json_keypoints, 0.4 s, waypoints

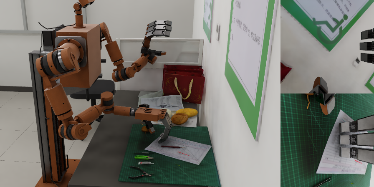R 432 -114 21, -12 7 -99, -56 82 12, 47, tips -134 -51 132, -146 -105 130, -125 -134 128, -101 -159 116. L 460 401 409, 93 2 -38, 38 -2 92, 121, tips -131 38 143, -217 178 106, -191 209 105, -162 233 93. Camera 517 -1776 866, -10 93 -34, 99 10 0
{"right": {"points": [446.3, -122.6, 139.8, 450.5, -141.9, 16.8, 413.4, -86.9, 25.1], "thumb": [-134.4, -51.1, 132.4], "index": [-146.0, -104.8, 130.4], "middle": [-124.5, -133.8, 127.9], "ring": [-100.9, -158.8, 115.7]}, "left": {"points": [349.4, 398.3, 454.9, 487.1, 398.9, 474.7, 433.6, 402.3, 344.3], "thumb": [-131.0, 38.3, 143.1], "index": [-217.0, 178.4, 106.4], "middle": [-191.2, 208.6, 104.8], "ring": [-162.0, 233.4, 92.8]}}

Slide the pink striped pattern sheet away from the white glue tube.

{"right": {"points": [444.2, -126.6, 139.1, 449.3, -145.2, 16.2, 409.9, -93.2, 24.2], "thumb": [-134.8, -51.5, 131.9], "index": [-146.2, -105.0, 130.3], "middle": [-124.2, -133.7, 128.5], "ring": [-101.0, -158.9, 115.6]}, "left": {"points": [349.9, 400.9, 455.5, 487.6, 401.5, 475.2, 434.1, 405.3, 344.8], "thumb": [-131.5, 37.7, 143.3], "index": [-216.1, 177.8, 107.2], "middle": [-190.6, 208.1, 105.5], "ring": [-161.6, 233.1, 93.2]}}
